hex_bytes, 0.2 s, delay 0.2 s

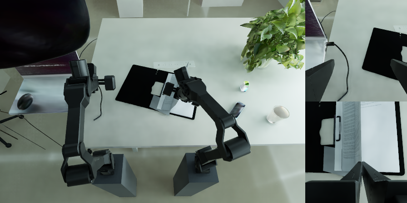R 132 726 513, -5 87 48, 94 21 -29, 0. L -262 599 516, -2 64 77, 100 1 2, 86. Camera 876, -1 83 55, 100 1 0

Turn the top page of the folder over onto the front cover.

80F75B7D77E08057EEFE47E47DF7EA800800800000
